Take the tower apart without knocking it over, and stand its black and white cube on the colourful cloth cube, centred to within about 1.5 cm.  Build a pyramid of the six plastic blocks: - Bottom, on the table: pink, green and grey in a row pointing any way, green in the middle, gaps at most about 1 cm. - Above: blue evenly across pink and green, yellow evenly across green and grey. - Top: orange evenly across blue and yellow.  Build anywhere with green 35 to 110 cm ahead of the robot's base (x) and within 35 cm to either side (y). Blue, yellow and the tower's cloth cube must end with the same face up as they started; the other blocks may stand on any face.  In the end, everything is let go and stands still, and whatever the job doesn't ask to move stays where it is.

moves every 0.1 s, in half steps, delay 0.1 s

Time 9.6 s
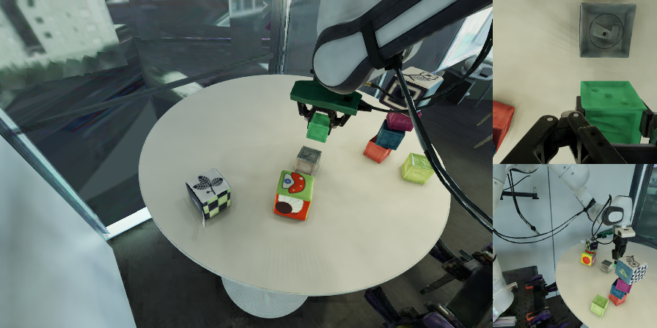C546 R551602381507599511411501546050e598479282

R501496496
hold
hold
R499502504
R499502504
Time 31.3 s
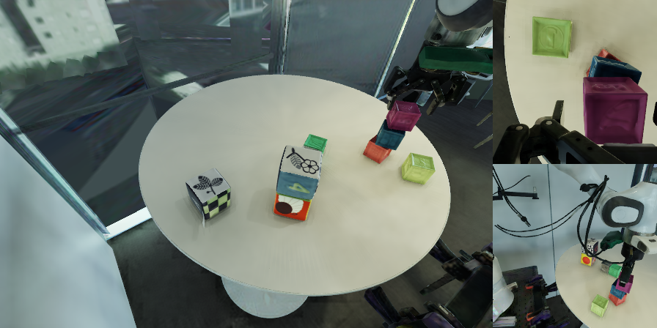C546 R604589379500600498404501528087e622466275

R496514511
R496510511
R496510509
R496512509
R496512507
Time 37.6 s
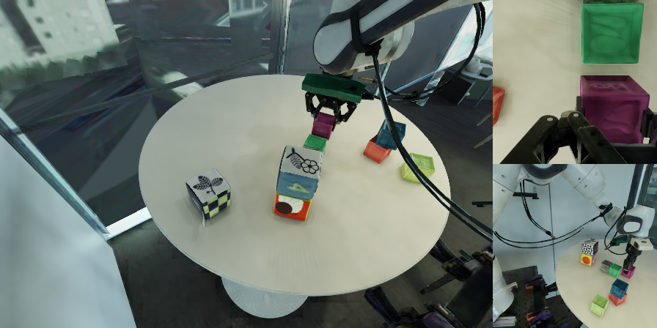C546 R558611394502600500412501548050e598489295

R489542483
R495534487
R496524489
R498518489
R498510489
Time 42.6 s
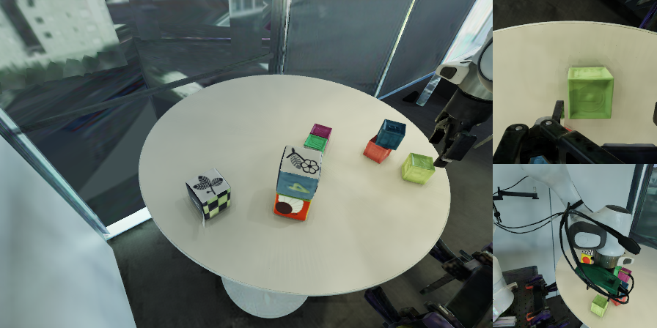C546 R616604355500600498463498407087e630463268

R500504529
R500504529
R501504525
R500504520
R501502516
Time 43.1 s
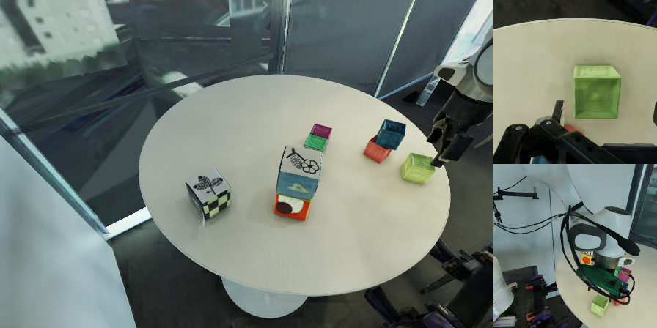C546 R616605357500600500463500407087e629463270

R500500510
R501500506
hold
hold
R501498496
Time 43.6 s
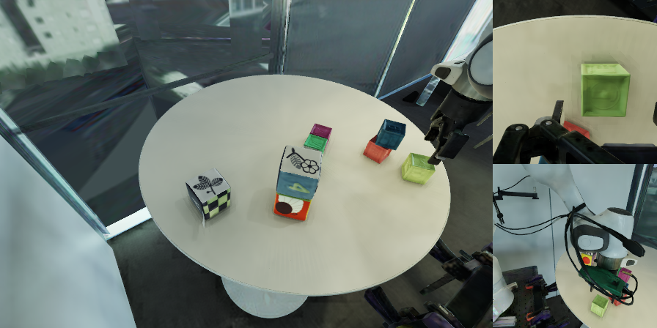C546 R616606359500600500463501407087e628464272

R501498496
R501498496
R499498496
R499498496
R499498496
R501498496
R501498496
R500510498
R500524498
R500540500
R500556500
R499566504
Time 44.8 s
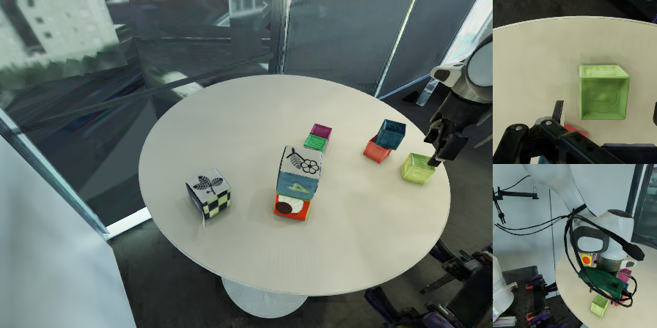C546 R616608359500600499463500407087e628464273

R499570506
R497562503
R498550502
R497532503
R499518506
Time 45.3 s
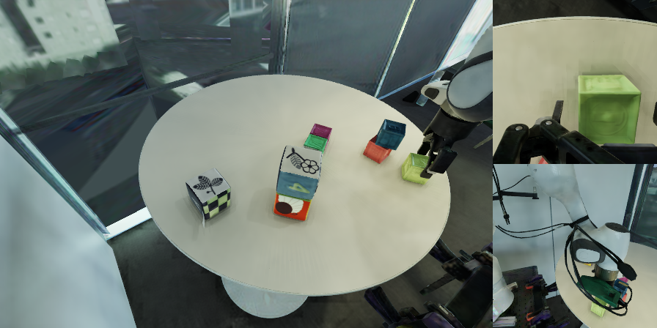C546 R617617358501600499463499407087e624468280

R498510508
R498506508
R498506508
R498506508
R499506506
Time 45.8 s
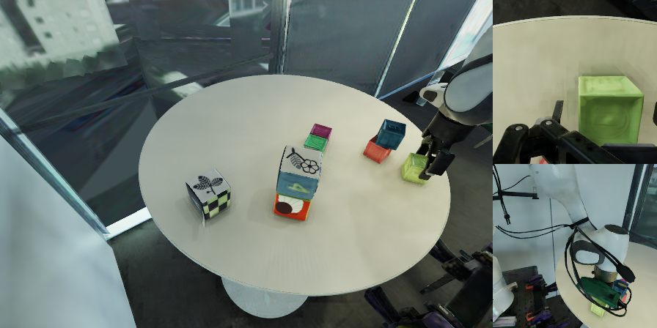C546 R616619358501600499463500407087e624468281

R501506504
R502504502
hold
hold
hold
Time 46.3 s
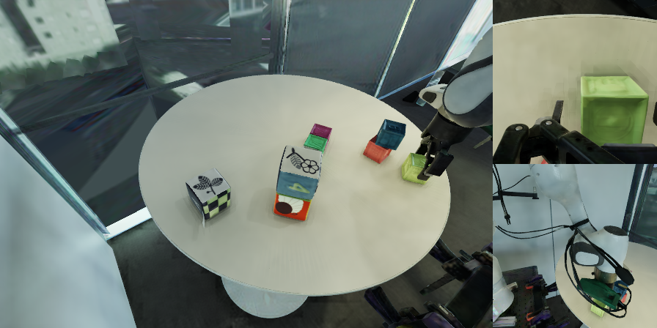C546 R616619358500600500463500407087e624469282

hold
R500498502500500500460
R500498502500500500460
R500498500500500500460
R500498500498500500460
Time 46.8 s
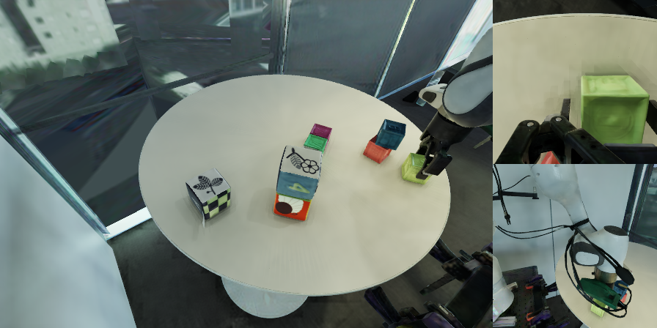C546 R616619359500600500463500407070e624469282

R500498498498500500460
R500498498498500500460
R500490498498500500460
R500480498498500500460
R500450498498500500460
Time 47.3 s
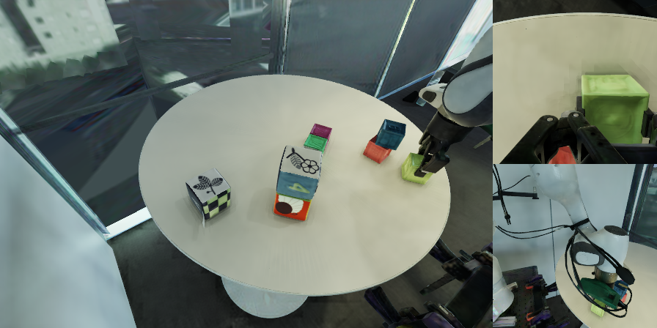C546 R616619359500600501463501407050e624468281

R501422496
R502374492
R504338489
R505310485
R504298480
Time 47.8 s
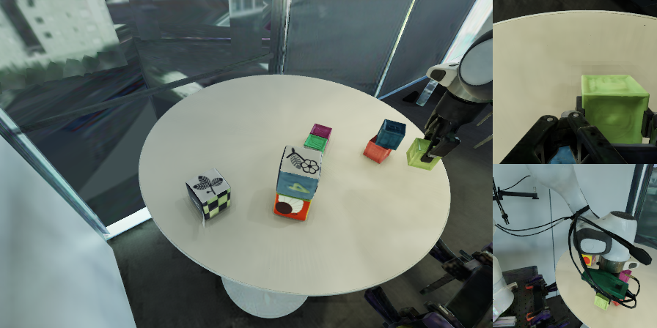C546 R616605361499600500465500407050e628465273

R478322481498524498490
R452352486498542498490
R413420496499568496490
R385476504497584493490
R367522510493596492490
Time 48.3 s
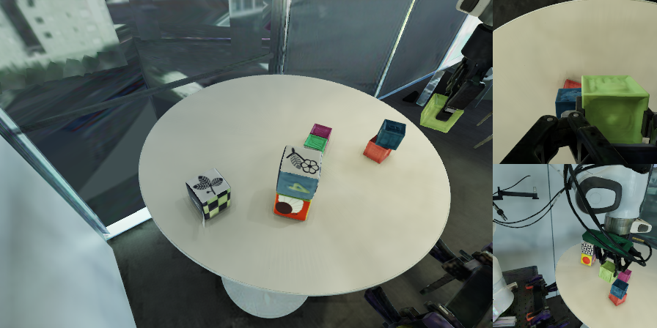C546 R607576362496600502445500416050e634460257

R361548517493602492490
R361562528493606492490
R359568535495606495490
R358572541497608495490
R355574545498608498490
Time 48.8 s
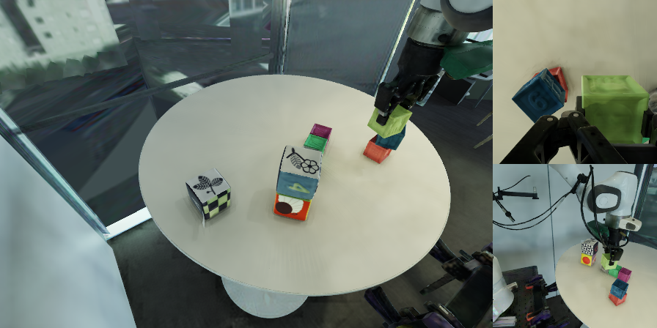C546 R580583364499600500407499464050e625463266

R353574544498608498490
R352574544500608498490
R375562539500592498490
R398550535501576496490
R430534530501556496490
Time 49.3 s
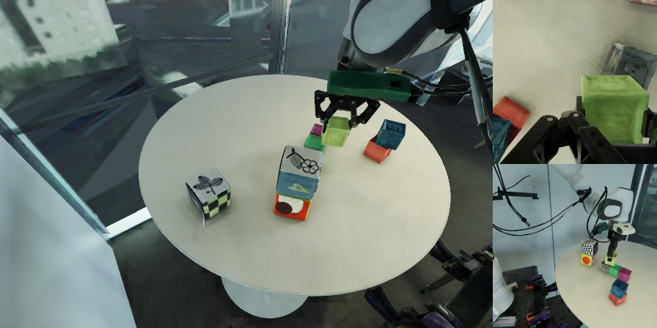C546 R554596369499600500403499525050e611471279

R454522525501542496490
R476510517501528496490
R490504510499518496490
R499500506499510496490
R502498502499508496490
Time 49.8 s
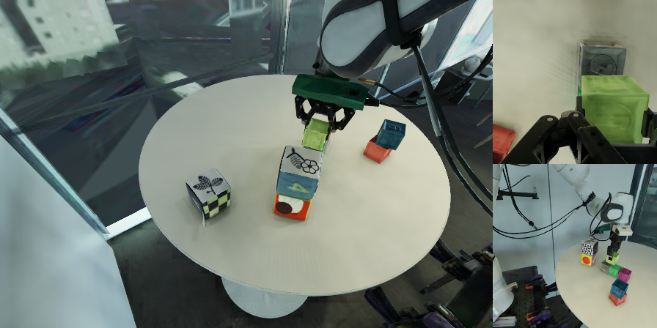C546 R546600372499600500410499544050e605476283

R502498498499506496490
R503498497499506496490
R501500494499504496490
R501500496
hold
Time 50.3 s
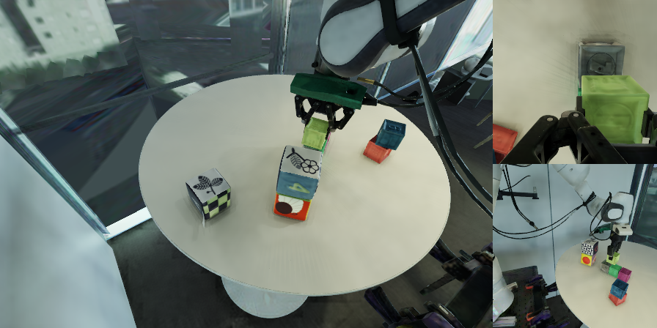C546 R546599372500600500411499546050e604476283

hold
R504500501
hold
hold
hold
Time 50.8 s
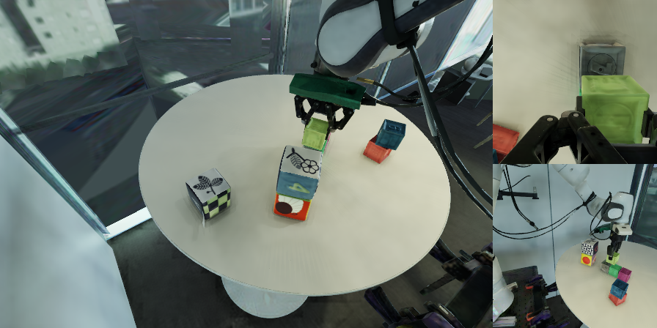C546 R546599372500600500411500547050e604476283

hold
R502506502
R502514502
R503524503500500500490
R503532505
R501530506
R498526508
R496518511
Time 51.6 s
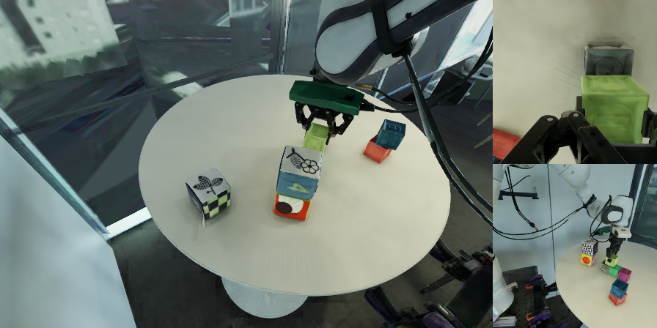C546 R547603371502600498412502547050e603477284

R495512513
R493508513
R494504511
R494502511
R494502511
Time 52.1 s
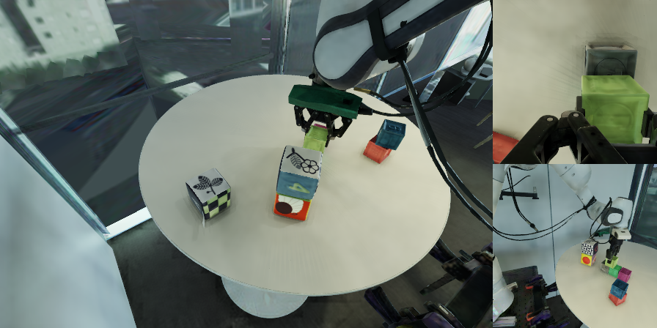C546 R547605371502600498412503547050e602478285

R494502511
R496504507
R499504504
hold
hold
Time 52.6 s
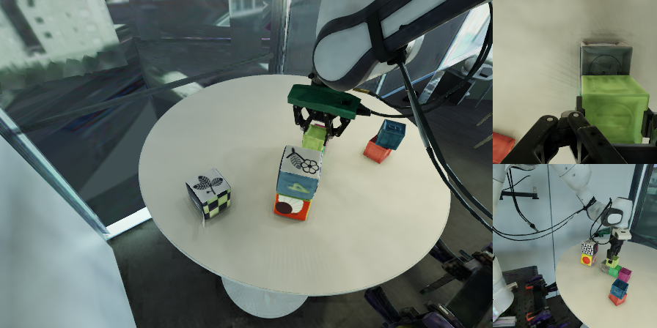C546 R547605373501600500412501547050e602479285

hold
R501500496498500502537
R499500496498500502537
R499500496498500500537
R499500496500500500530
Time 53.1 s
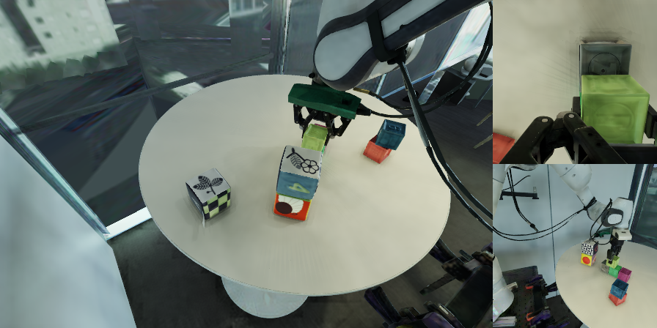C546 R547605373500600500412500547061e602479285

R499480494500498500522
R501462494500500500513
R515428497500500500505
R529396498
R584398500
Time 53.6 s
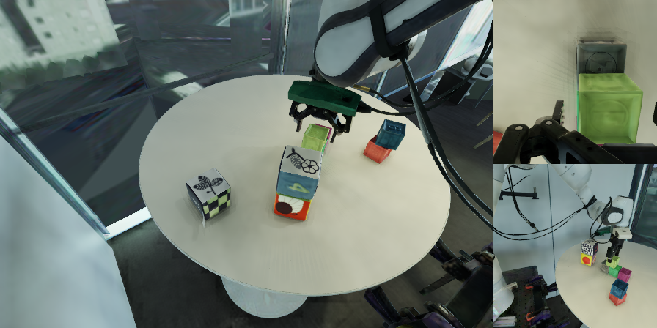C546 R546602374499600501412499547087e604477284

R636410503
R680442502
R701468496
R704486491497498495500
R697494489
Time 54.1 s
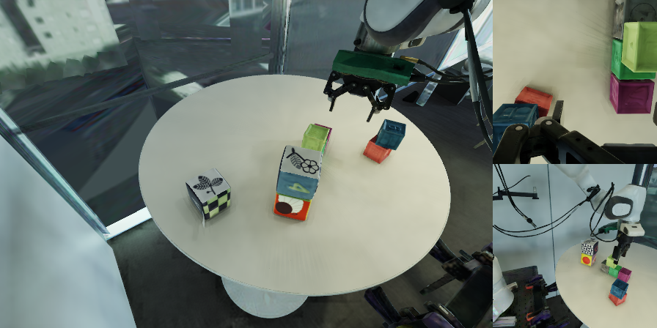C546 R571591379499600500412499548087e614470280

R658498489
R623500490
R581500487
R554498487
R529494488
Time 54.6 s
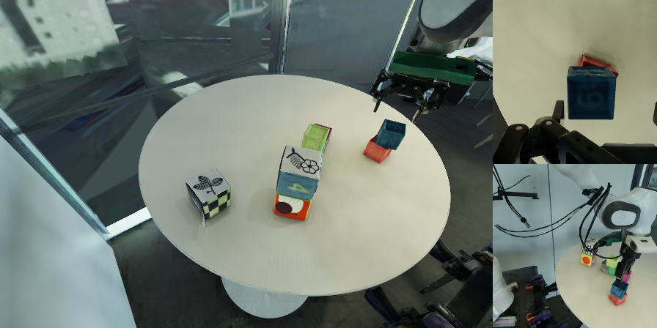C546 R597593379500600499412500548087e622467278

R517492489
R510488490
R508488490
R508488491
R508488491
R508488491
R508492493
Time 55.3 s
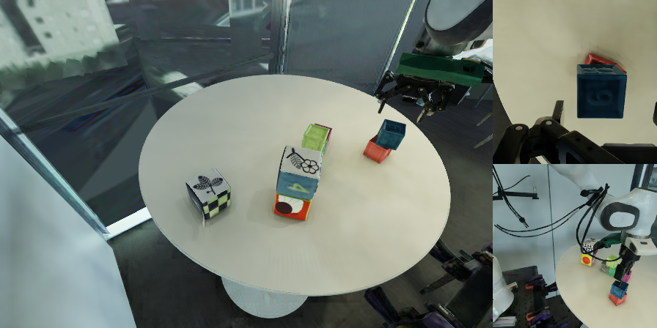C546 R599593379500600500412500547087e623467277

R505494495
hold
hold
R500504502
R499504504
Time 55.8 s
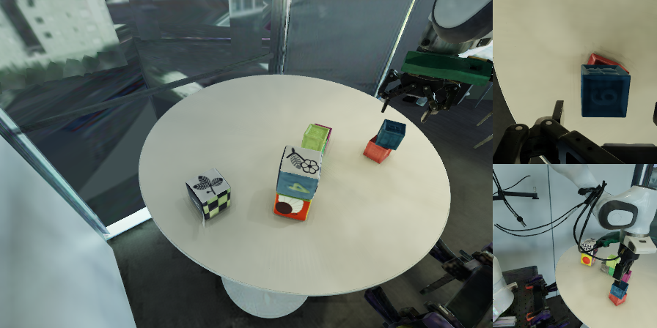C546 R600591377500600500412500547087e624466275

R499502504
R501502504
R501502504
R499502504
R499502504
R499502504
R497522505
R494540507
R494562507
R495580505
R494576501
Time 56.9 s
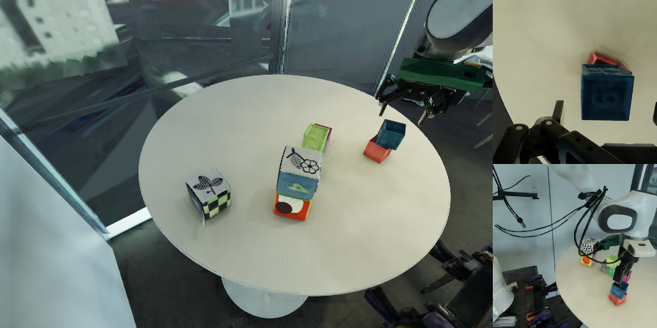C546 R600596378501600501411501546087e622467278

R493564494
R491540494497502505500
R489520496497504505500
R488506497498504508500
R488502499499502506500
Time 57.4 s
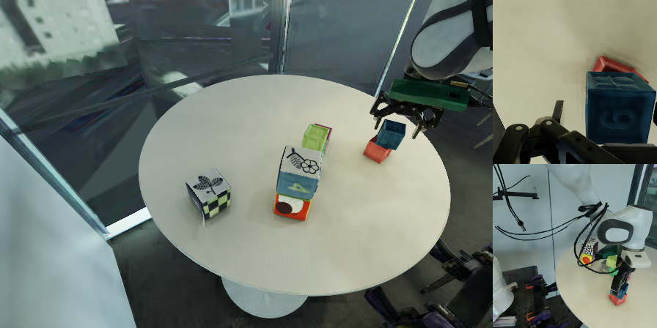C546 R601605378503600500411503546087e619470283

R488502497499502506500
R488502497499502506500
R490502498499502506500
R494502499
hold
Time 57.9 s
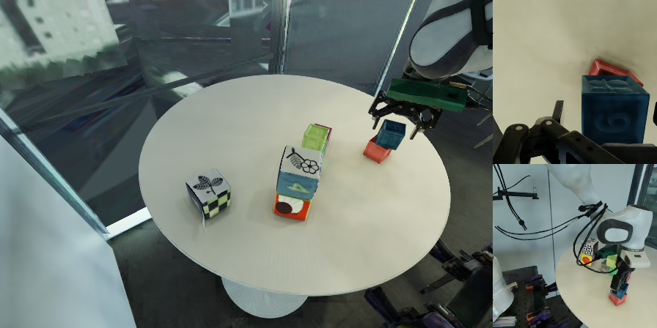C546 R600605378501600500412501548087e619470283

hold
R504500501
hold
hold
hold
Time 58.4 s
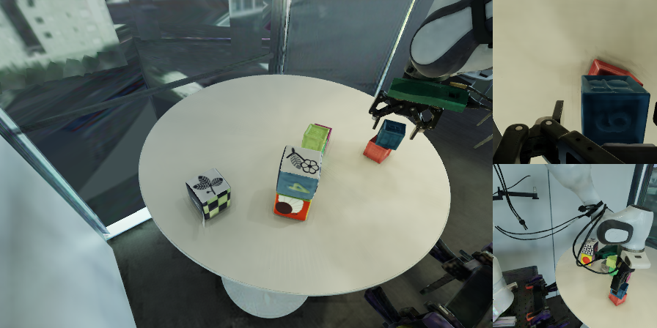C546 R600605378500600500412500548087e620470283

hold
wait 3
R500500500500500500460
R500500500500500500460
R500500500500500500460
R500500500500500500460
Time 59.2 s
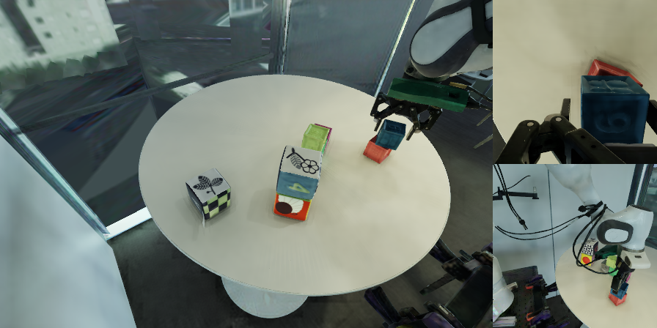C546 R600605378500600500412500547070e620470283

R500500500500500500460
R500498500500500500460
R500492500500500500460
R500484500500500500460
R483466504500500500460
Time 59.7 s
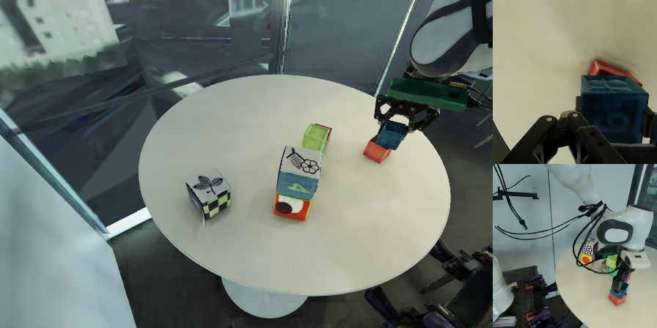C546 R600605378500600500412500548051e620470282

R466446507500500500460
R429430516
R398420519
R370422523
R357430529497502495490
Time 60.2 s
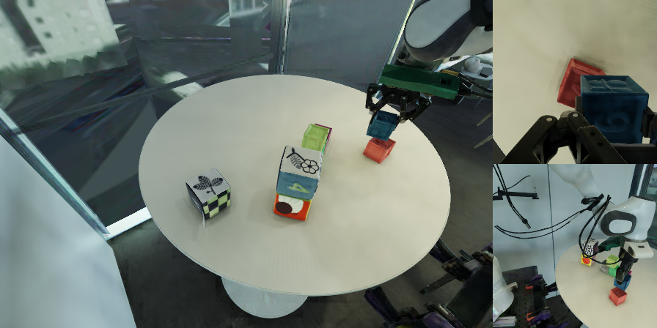C546 R590597381498600501411498546051e618470281

R354446532495504495490
R354462540495504493490
R381484540496504491490
R404498539496504491490
R436506531496506491490
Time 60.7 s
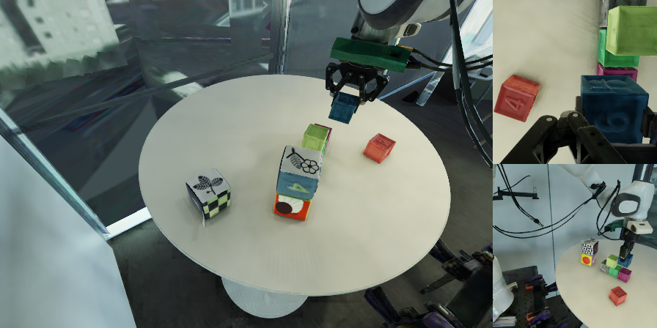C546 R562588385496600501411496545051e612473283

R458508526496506491490
R478504518498506491490
R489500512498506491490
R497496505497504493490
R500494502497504493490
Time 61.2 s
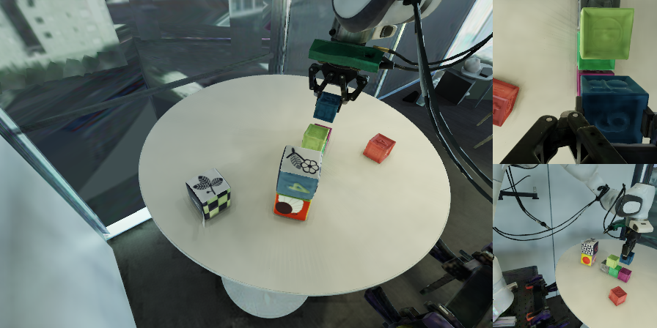C546 R555590389497600501411497546051e607477287

R500492500497504493490
R500494500497504493490
R502494502497504493490
R502498502499502494490
R503500505
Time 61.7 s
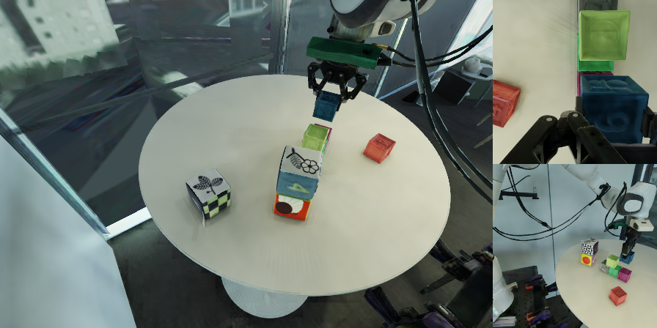C546 R555589388498600499412499547051e607478288

R505502503
R505502503
R504500501
hold
hold
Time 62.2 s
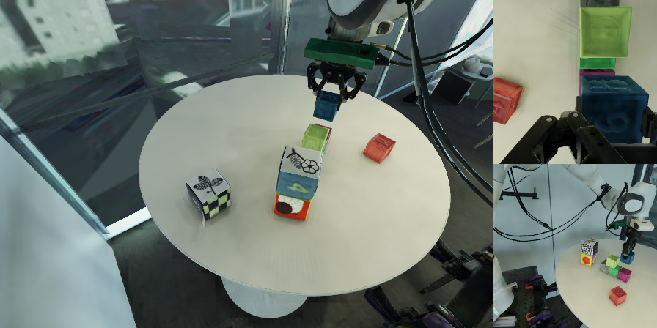C546 R555589389500600500412500548051e606479288

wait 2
R501508496
R501516496
R501534496
R499550494
R496560491
R490566488
R489562485
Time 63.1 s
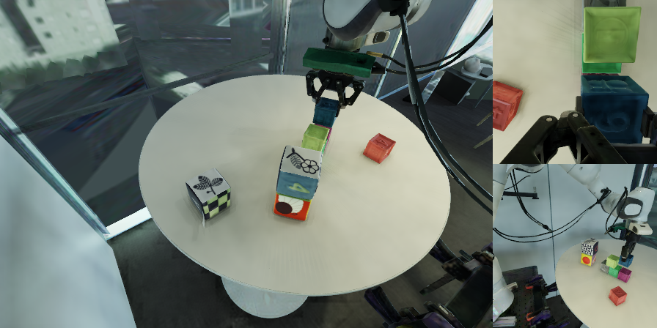C546 R555593388502600498412502547051e605480289

R487556483
R490544488503500505490
R493534492503500505490
R495524495503502505490
R495518497505502507490
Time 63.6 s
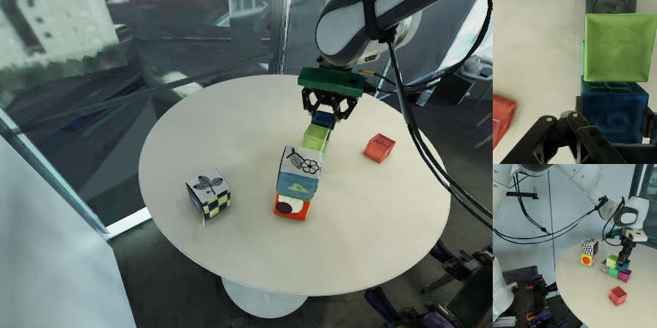C546 R554603386503600498412504547051e602483291

R495514497505502507490
R495510495503502507490
R495508495503502507490
R495506495503502507490
R495506495503502507490
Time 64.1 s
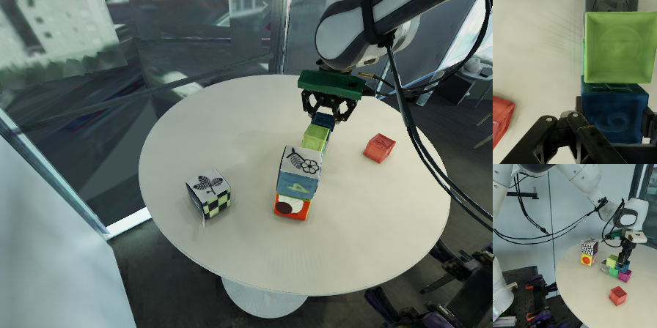C546 R555604387503600499412503547051e602483292

R495506493
R495502493
R495500493
R495498493
R497498493
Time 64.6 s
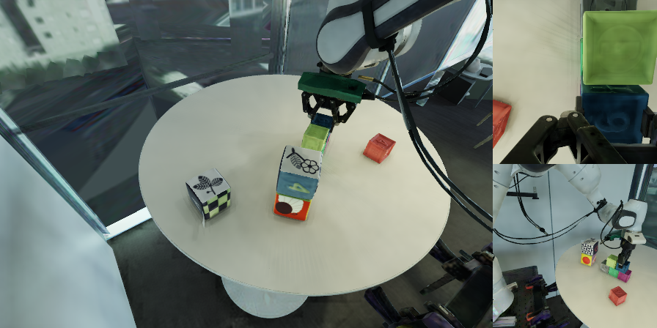C546 R554605387501600500412501548051e602483291

R497498493
R499498494
R499500496
hold
hold
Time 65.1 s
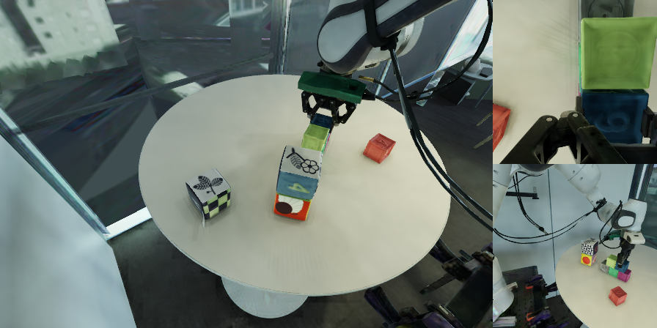C546 R553605386500600500412500548051e603483291

hold
hold
R504500501
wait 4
R504500501500498498536
R504498501500498498536
R504498501500498498536
R503498503500500498529
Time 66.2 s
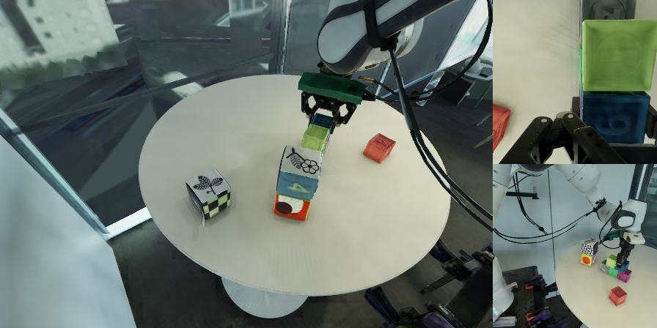C546 R554605385500600499412500547062e603482291

R503476505500500498521
R503458503500500498512
R514420501500502498500
R525390497500506498500
R570388490500516498500
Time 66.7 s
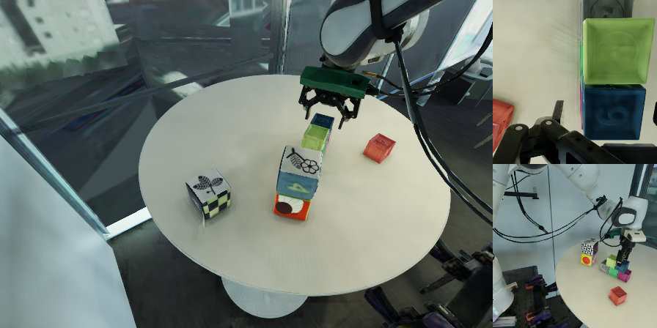C546 R554600386499600500412500548087e605480289

R612398481500528498500
R651454471498538498500
R674502462498544498500
R671554457498544498500
R657586462500542498500
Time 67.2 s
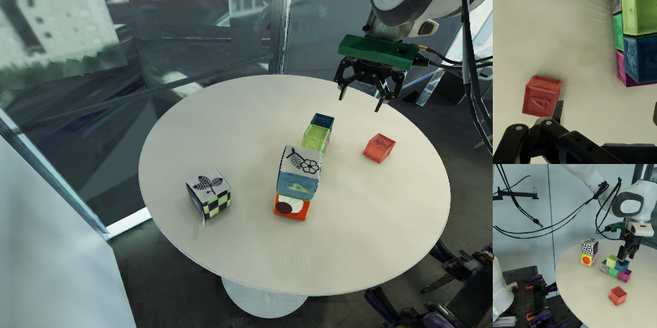C546 R577588384500600499421500562087e614471282

R617590470502534498500
R580580478504528501500
R539558490506520501500
R516544501506514501500
R502528509504510501500
